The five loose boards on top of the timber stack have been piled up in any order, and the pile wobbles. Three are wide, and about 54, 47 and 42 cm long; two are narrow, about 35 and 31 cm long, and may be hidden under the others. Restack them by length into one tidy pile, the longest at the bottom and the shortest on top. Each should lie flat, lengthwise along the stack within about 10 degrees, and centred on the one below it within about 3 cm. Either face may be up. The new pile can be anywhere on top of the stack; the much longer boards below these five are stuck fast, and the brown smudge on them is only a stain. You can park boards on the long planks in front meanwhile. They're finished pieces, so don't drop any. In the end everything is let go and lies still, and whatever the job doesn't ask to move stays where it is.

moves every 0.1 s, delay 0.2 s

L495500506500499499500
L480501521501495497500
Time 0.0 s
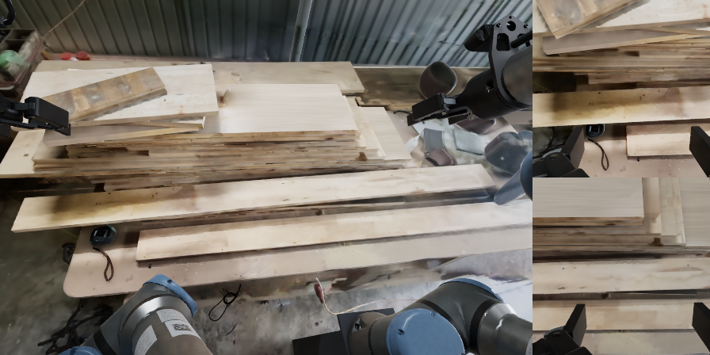C555 R589583346494588547599500513088 L409586325497589546599498511088

L459503543503490494500
L441510563504486491500
L430520577504484488500
L426532583504483487500
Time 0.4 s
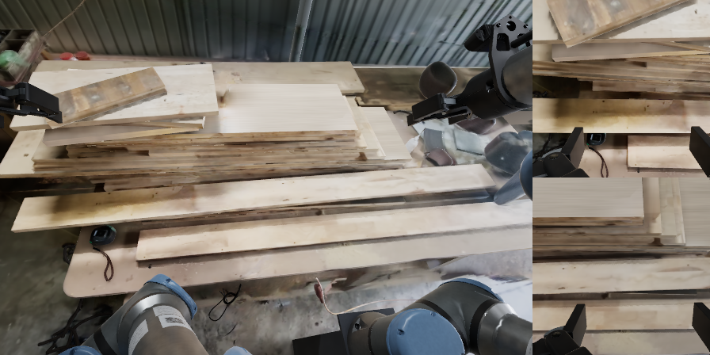C555 R589583346494588547599500513088 L397588338498588548597491521088

L428542582504483487500
L437546573503484488500
L451543558503487490500
L470530537502492493500
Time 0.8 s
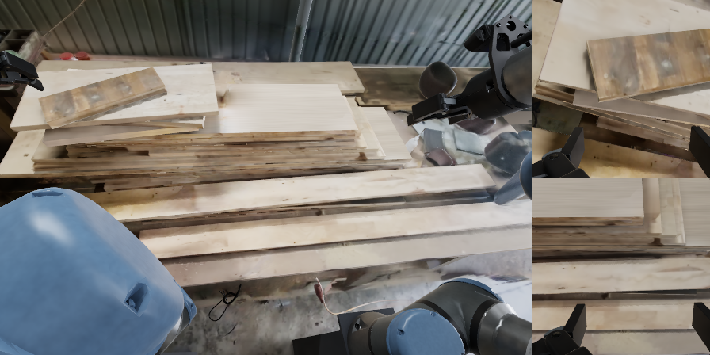C555 R589583346494588547599500513088 L373599363501586551590477538088

L487514517501497497500
L497503505
hold
hold
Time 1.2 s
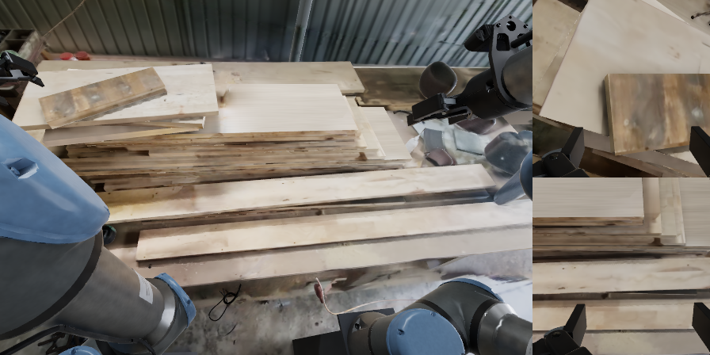C555 R589583346494588547599500513088 L363608376502585553583469545088

hold
R497498503
R489493511500498501500
R476485523499496502500
R461478535499494503500
R447473547498492503500
R433472557498490504500
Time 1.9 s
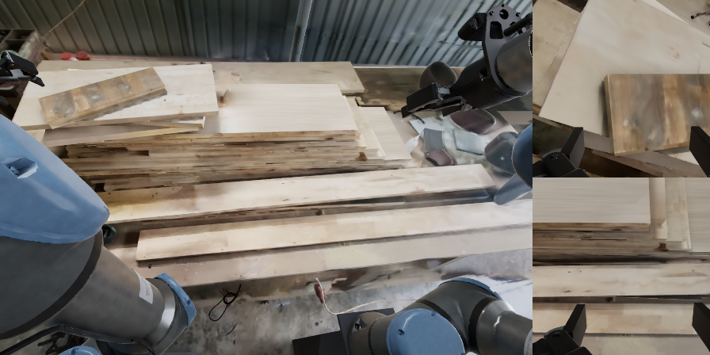C555 R582579352491589546599502517088 L363609376502585553584469545088

R420473565498489505500
R407479570498488506500
R395485574498487506500
R385494575497486506500
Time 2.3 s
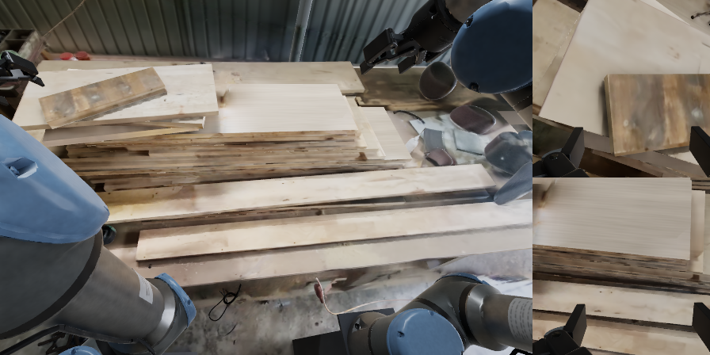C555 R555569374480589542595508529088 L363609376502585553584469545088

R377505573497486506500
R372517568496486506500
R369529560497485506500
R370537551497485506500
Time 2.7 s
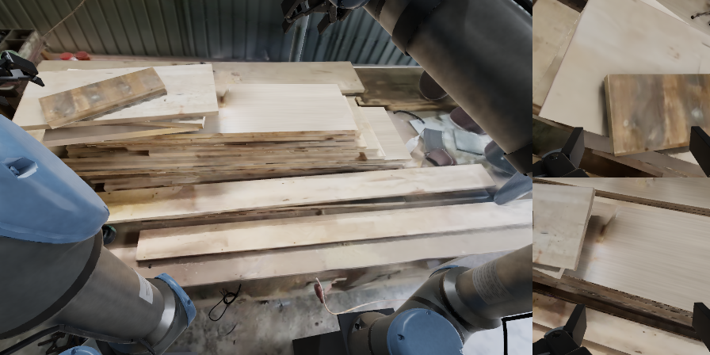C555 R511570400467588534588516545088 L363609376502585553584469545088

R374547541497486505500
R382551532496487505500
R392555522497488504500
R404554514497489504500
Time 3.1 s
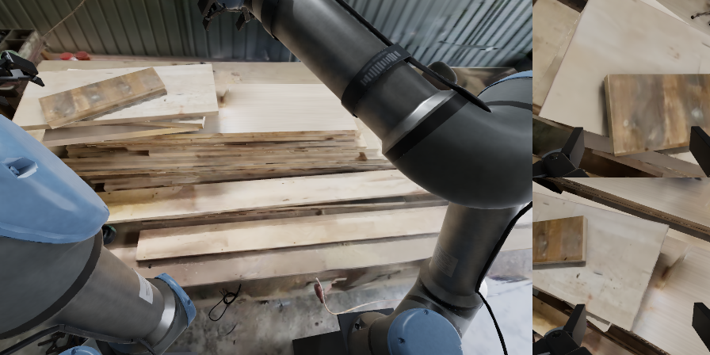C555 R466585416456587523578524558088 L363609376502585553584469545088

R418551506498491504500
R434545502498493503500
R452535499498494502500
R471521499499496501500
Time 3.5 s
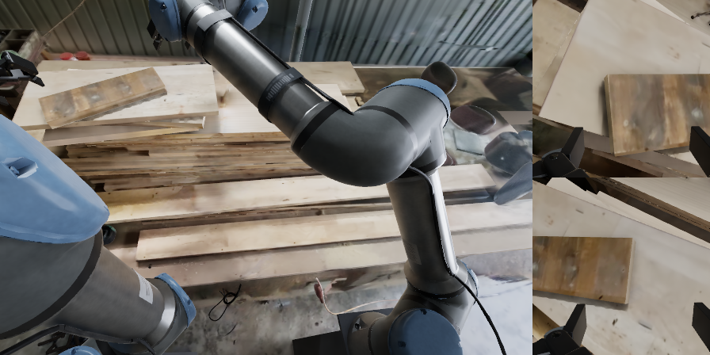C555 R435604420450585514569529566088 L363609376502585553584469545088

R487510499
R496503499
hold
hold
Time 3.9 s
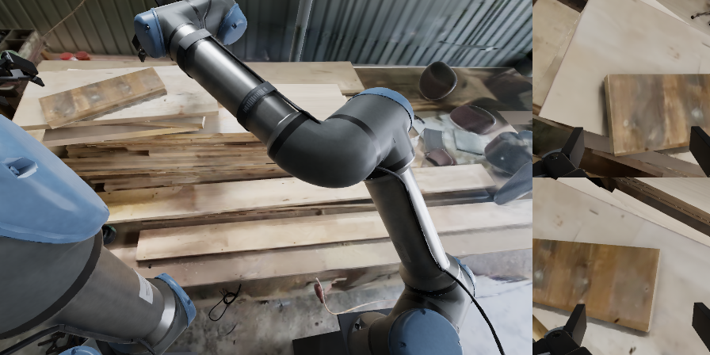C555 R428609420448585512566531568088 L363609376502585553584469545088

hold
R496505500500500500474 L500505503500500500474
R494509501500500500474 L500510506500500500474
R492512502500501500474 L501514508500500500474
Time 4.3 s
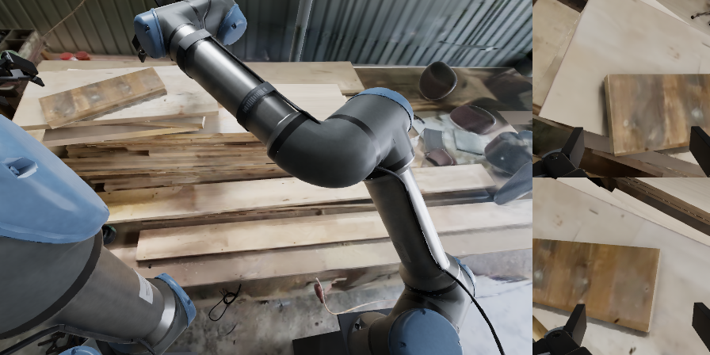C555 R427609420448585512566531568087 L363609376502585553584469545087

R493512502500501500489 L501514508500500500491
R494509501 L501511506
R494509501 L500511506
R493510501 L500512507
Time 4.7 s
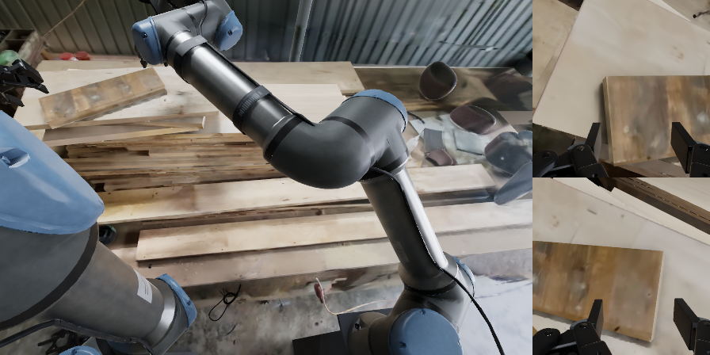C555 R425613420448585512567531568061 L363614379502585553584469545061

R492512502 L500515508
R492512502 L500515508
R494509502 L500511506500501500500
R496509501 L501510504
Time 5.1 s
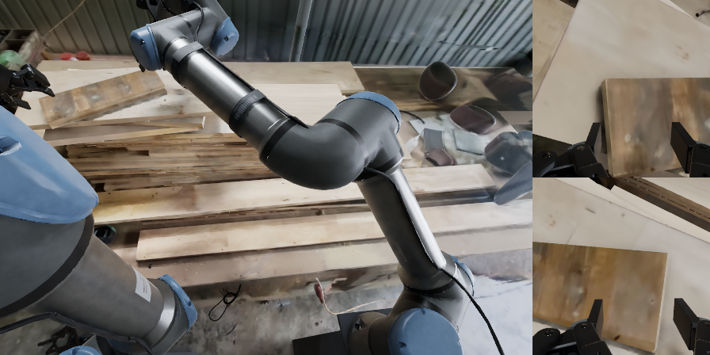C555 R423617421448585512567531568061 L363618381502585553584469545061

R498511500 L501511502
R499512499 L502510501
R499508499 L501508501
R499504499 L501506501
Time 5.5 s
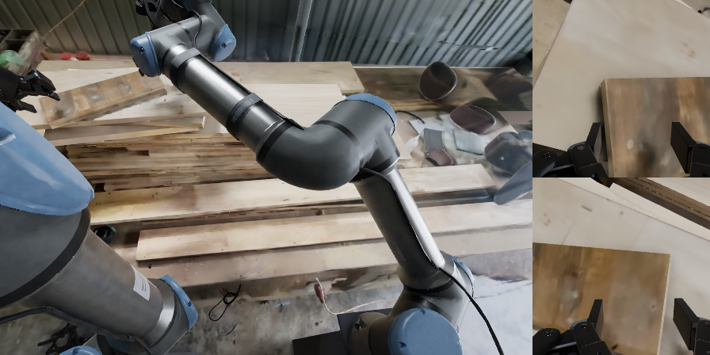C555 R421621421449585512567531568061 L363623382503585553584469545061

R498503499 L501507501
R498505498 L502507501
R498504498 L502506501
R497503497 L504503502
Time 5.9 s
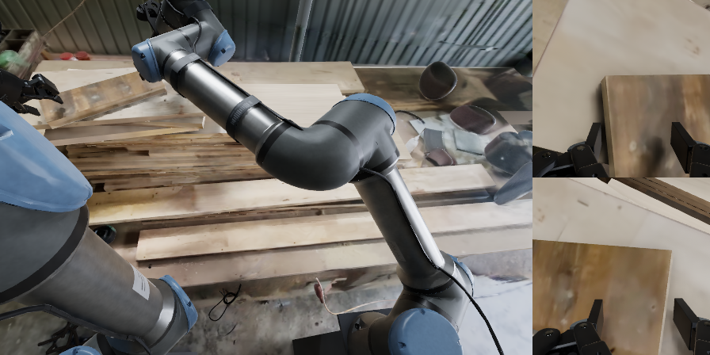C555 R421623421448585512567531568061 L364625383503585553584469545061

R495499497 L505501503
R494498496 L505500504
R494498496 L504500503
R495500496 L503500502
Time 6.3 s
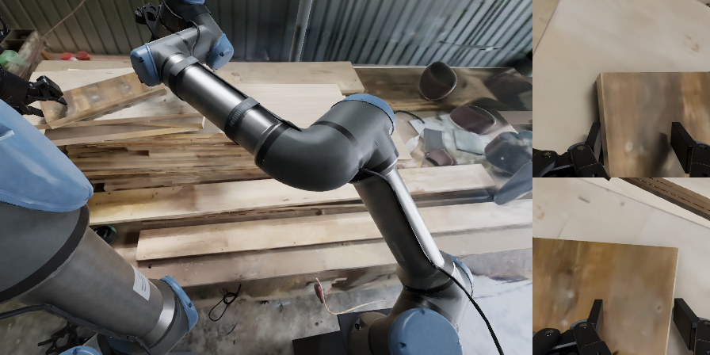C555 R420624420448585513567531568061 L365626384503585553584469545061

R495500495 L504499502
R495499495 L504499502
R495498495 L504498502
R495496494 L504496502
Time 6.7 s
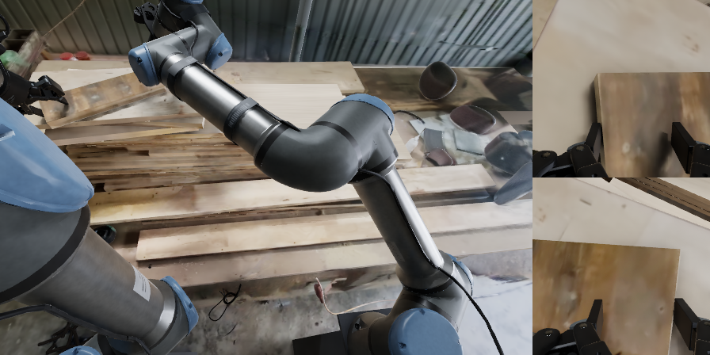C555 R419624420449585513567530567062 L365626384502585553584470545062

R494494494 L504494502
R494489495 L504488502
R494483495 L504483503
R494485495 L504482503
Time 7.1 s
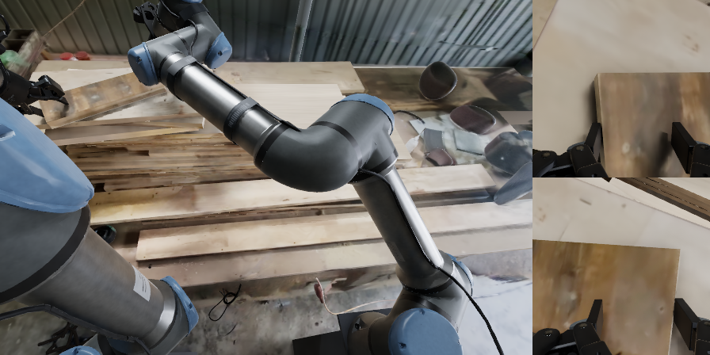C555 R419623420449585513568530567062 L365625384502585553584470546062

R495491495 L504489503
R495497495 L504494502
R495499494 L504497502
R495499494 L504497502
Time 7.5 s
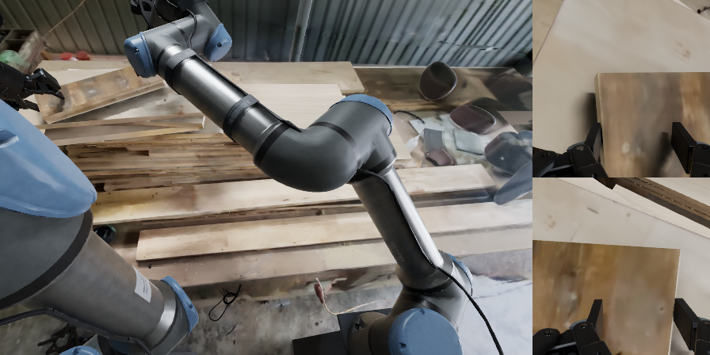C555 R419619420449585513568530567062 L365622384502585553584470546062

R494498495 L504497502
R494497495 L504497502
R494497495 L504497502
R495499494 L504497502
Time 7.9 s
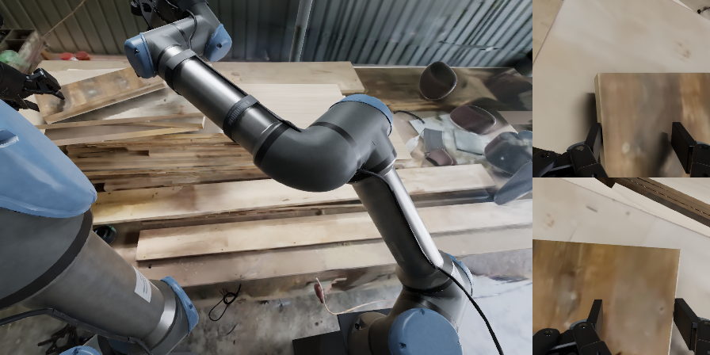C555 R419619420449585513568530567062 L365622384502585553584470546062

R495499494 L504497502
R495499494 L504497502
R494497495 L504497502
R494497495 L504497502
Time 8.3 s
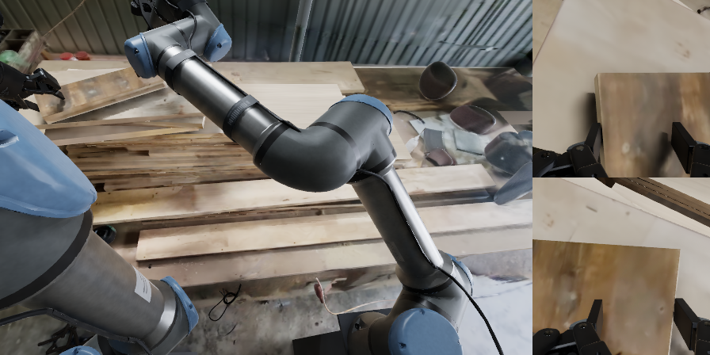C555 R419620420449585513568530567062 L365622384502585553584470546062

R494496495 L504497502
R495499494 L504497502
R495499494 L504497502
R495499494 L504497502
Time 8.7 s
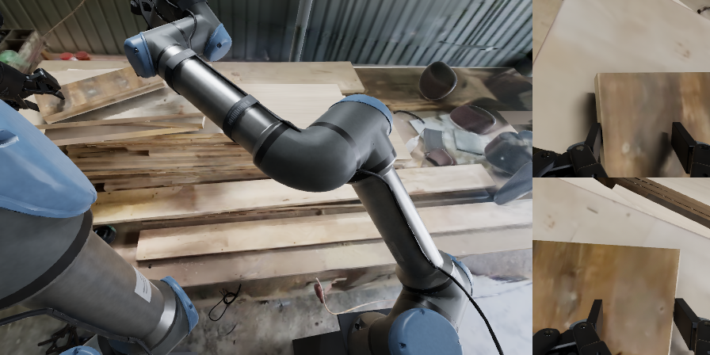C555 R419619420449585513568530567062 L365622384502585553584470546062

R494496495 L504497502
R494496495 L504497502
R499496491500500501500 L508494500
R504499487 L511491497501502500500
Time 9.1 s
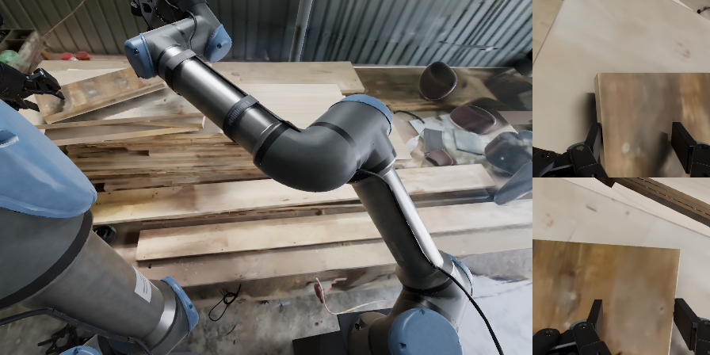C555 R419619420449585513568530567062 L365622384502585553584470546062

R504497487500501501500 L511491497
R504494487 L511493497501503499500
R505493487500501501500 L512494497501503499500
R508493485500501501500 L515494495501503499500
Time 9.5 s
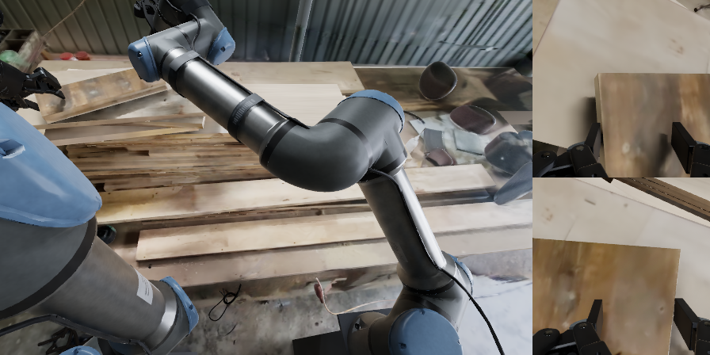C555 R422620417449585514569530566062 L367620383502585553584470545062

R507492485 L514494495
R507493485500501501500 L515494495500503500500
R505493487 L512494496
R505493487500501501500 L513495496501503500500
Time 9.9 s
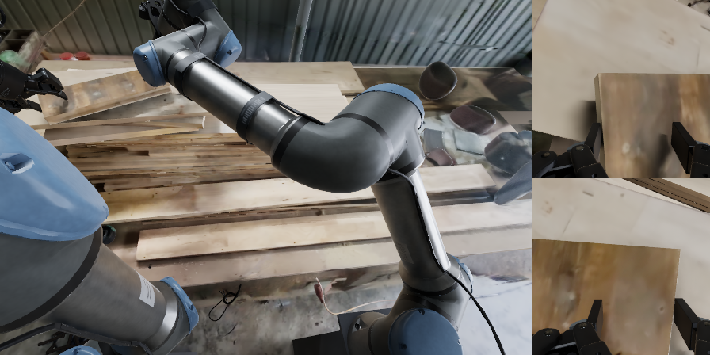C555 R427619414449585515570530565062 L371618380504585553585470543062

R506493486500501501500 L513495495501502499500
R508492485 L514494495501503499500
R507492485500501501500 L514494495501503499500
R507493485500501501500 L514495495501503500500
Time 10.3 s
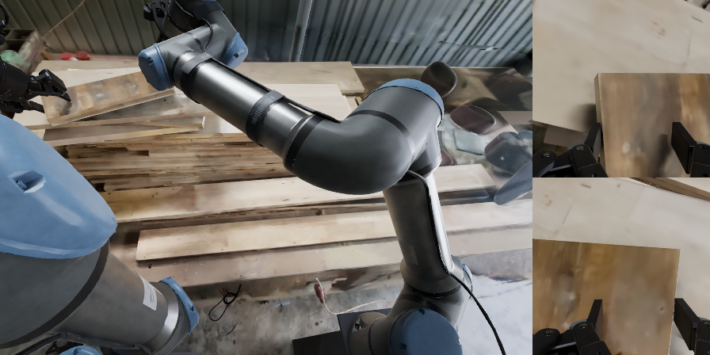C555 R431617410450585516572530563062 L374617378505585552586470541062

R505494487 L512495496
R506495486500501501500 L512496496500503499500
R506495486500501501500 L513497495
R508496485500502500500 L515498495501503499500
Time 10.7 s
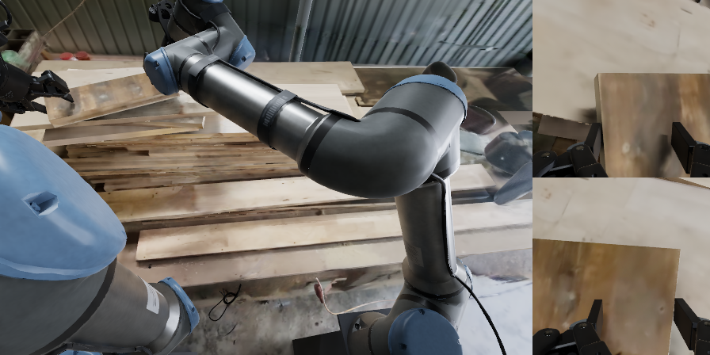C555 R434616407450585517573530562062 L377616376506585552587470539062

R508496485 L515497495501503500500
R508497485500501501500 L514498495501503500500
R508496484500501501500 L515497495501503500500
R505496487 L513498496
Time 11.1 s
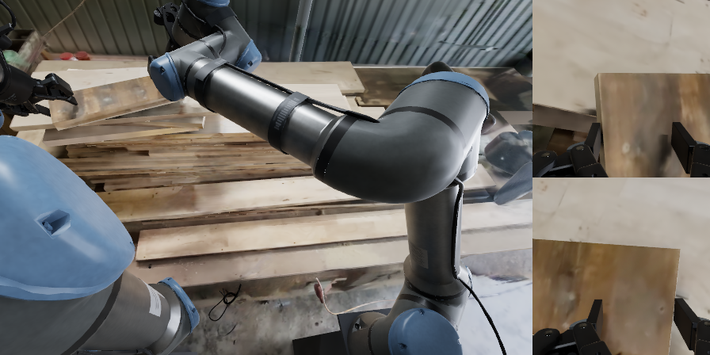C555 R439616403451585519575530560062 L381616374508585552588470536062

R506496487500501501500 L513497496501503499500
R506497486500501501500 L513498496501503499500
R508497484499502501500 L515498494501503499500
R507496485 L514498494501503499500
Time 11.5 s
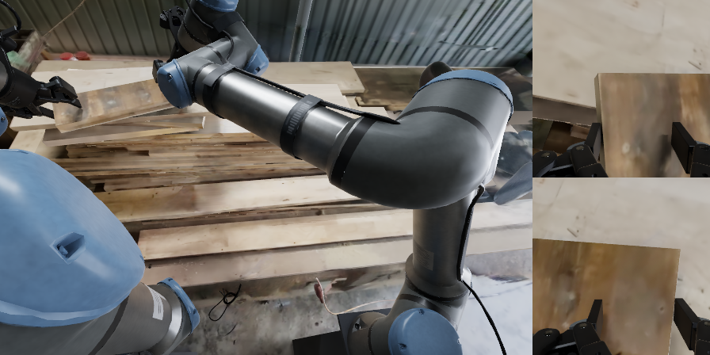C555 R443616400451585520576530558062 L385616372509585552589470534062

R508496485500501501500 L515497495501503499500
R508496485500501501500 L515498495500503499500
R506497487 L513498496
R505497487500501501500 L513498496500503500500
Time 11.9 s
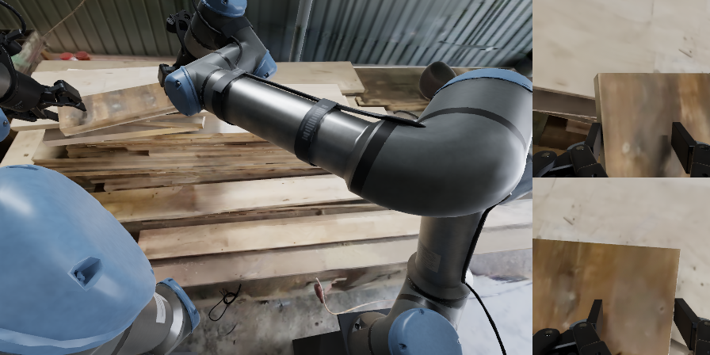C555 R447616396452585521578530555062 L388616369511585552590469532062

R506497487 L513498495501503500500
R508496485500502501500 L514498494501504500500
R508496485 L515498494501503499500
R508496485500502501500 L514498495501503499500
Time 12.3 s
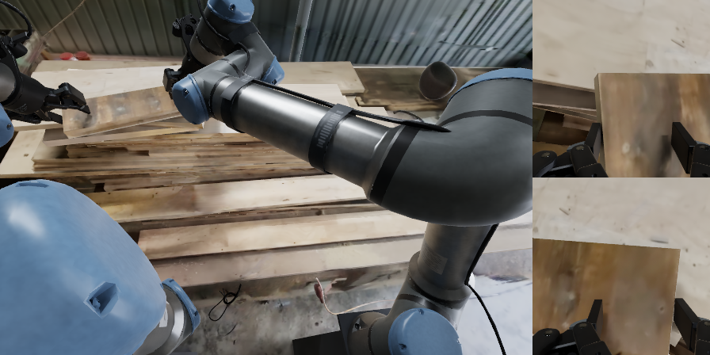C555 R451616392453585522579530554062 L392616367511585551591470529062

R508496486 L515498494
R506497488 L513498496501502499500
R506497488500501501500 L513498495500503499500
R507497487 L513498495500503499500
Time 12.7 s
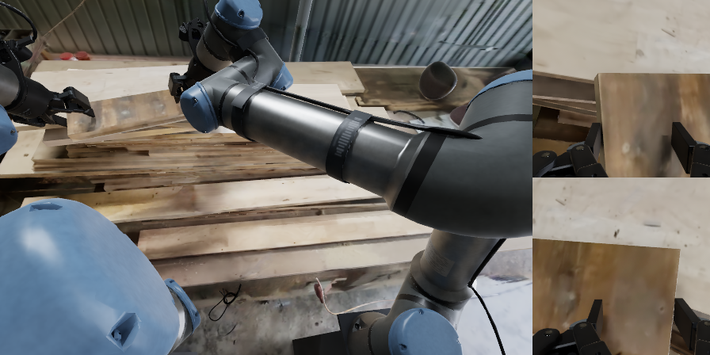C555 R456616388453585523580530552062 L395616365513585551591470528062

R508496485500502501500 L515498494500503500500
R509496486 L515499494501503500500
R509497486500502501500 L514499494501503500500
R508497486 L514499494501503499500
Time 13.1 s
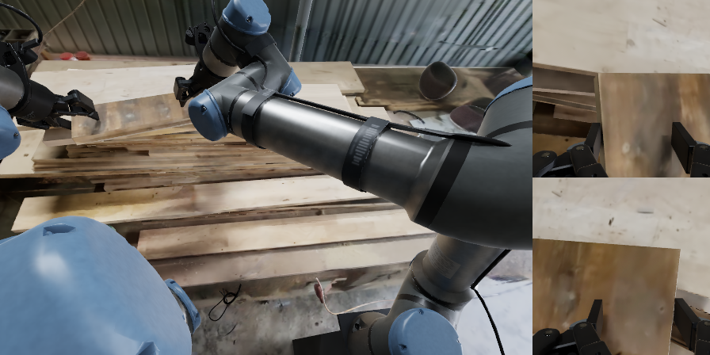C555 R460616385454585524581530550062 L399616362514585551592470525062

R506497488500502501500 L512498496
R506498488 L512499496501503499500
R507499487500502501500 L513500495
R509499486 L514500494500503499500
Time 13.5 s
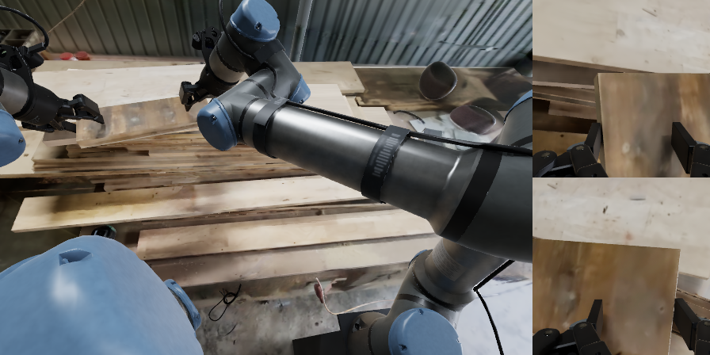C555 R463616381454585526583530548062 L402616360515585551592470523062

R507499487 L513500495
R507501489500501501500 L513503495500503500500
R507504489 L513505495
R508505489 L514507495
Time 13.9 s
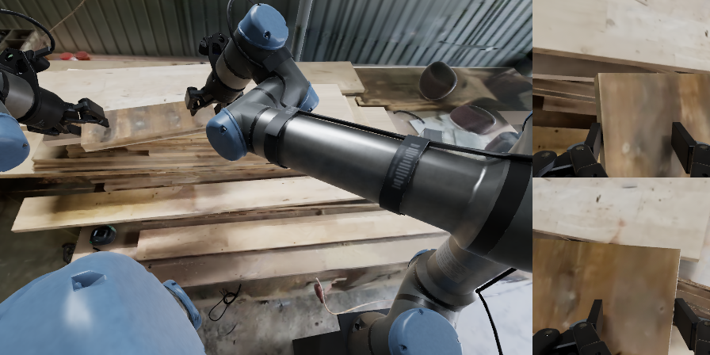C555 R468617377455585526584530546062 L406617358517585550593469521062

R508506489500501501500 L513507496501502499500
R507506489 L513507496
R505504491 L511505497
R505503491501500501500 L511504497501502500500
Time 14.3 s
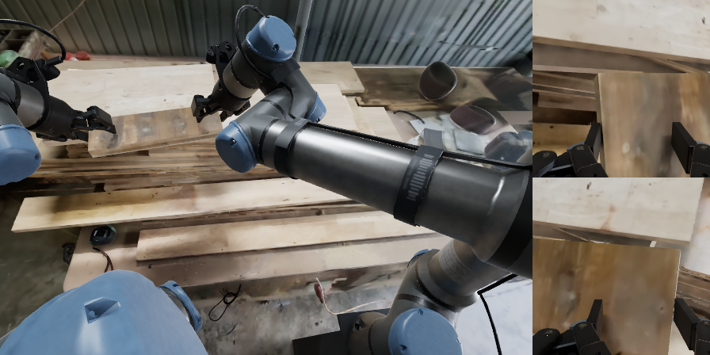C555 R472620374455585527585530544062 L409620356518585550593470519062

R506504490500501501500 L512505496
R508506489 L514507495500503500500
R508506489500501501500 L514507495
R508505489 L513507496500503499500
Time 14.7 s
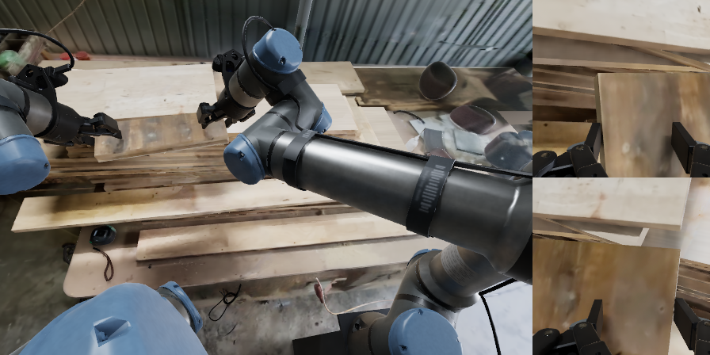C555 R475623372456585528585530543062 L413623355518585550594470517062

R505503491500501501500 L511505497
R504504493 L510506498
R504506494 L511507498
R506509494500500501500 L512510498501501499500
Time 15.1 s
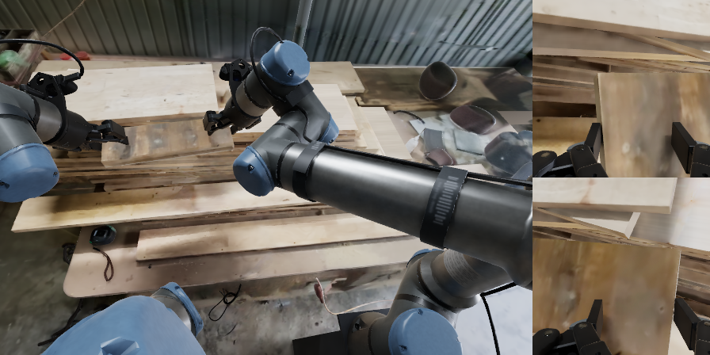C555 R478625369456585529586530541062 L416625353520585549594470515062

R507509495 L513511499
R507510495500501501500 L513512500501502499500
R507510495 L513512500
R506510495 L512512500
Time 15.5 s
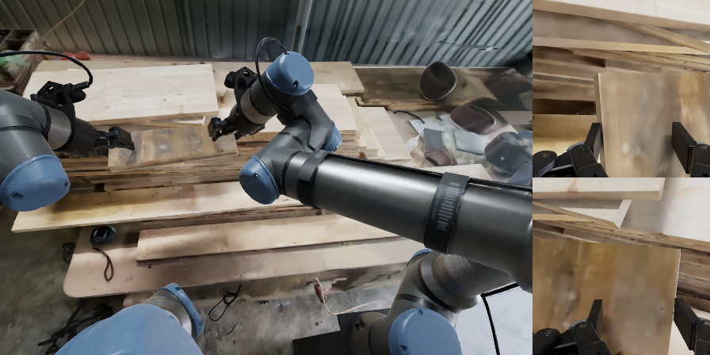C555 R482630368456585529586530541062 L419630353520585549594469515062

R506510496501500501500 L513512500500502500500
R506510496 L513512500
R504506496 L510509500
R504506496500501501500 L510509500
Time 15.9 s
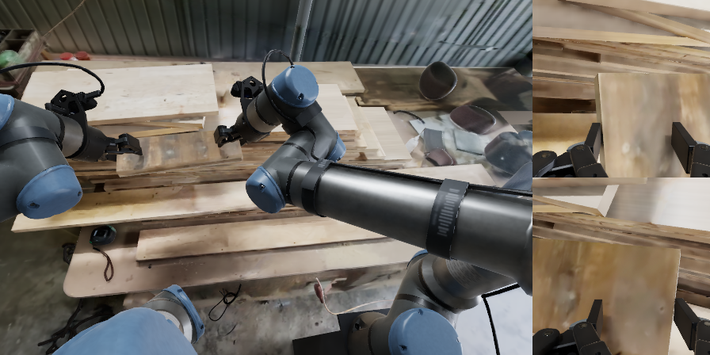C555 R485634367457585530587530540062 L422634352520585549595470513062

R504507496 L510509500501501499500
R506511496 L513512499
R506510496 L513512499501502499500
R507511496 L513513500
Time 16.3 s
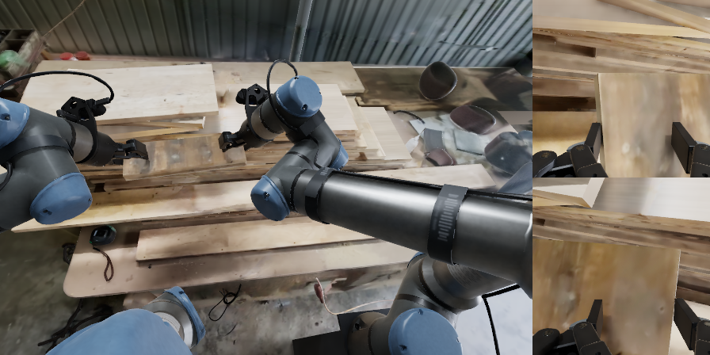C555 R488638366457585531587530538062 L425638352520585549595470513062

R506511495500500501500 L512513500
R506512495 L513512500500502499500
R503508496 L510508500
R503507497500501501500 L510508499
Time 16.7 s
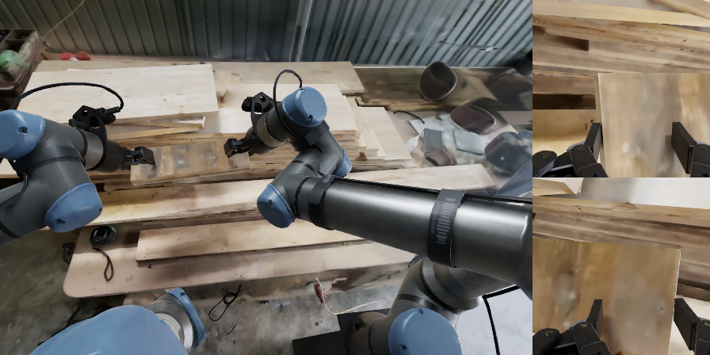C555 R491643365458585531588530538062 L428643352521585549595470511062

R504508496 L511510499
R507511496 L513513499
R506511496 L513513500500502499500
R506511496499500501500 L512512500
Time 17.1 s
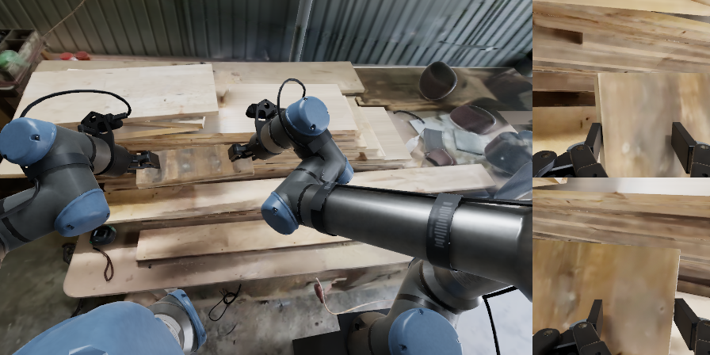C555 R494647364458585532588530537062 L431647351522585548595470511062

R506512495 L512512499
R506512495 L513512499
R503507496 L510509499
R503507497500500501500 L510509500501502499500
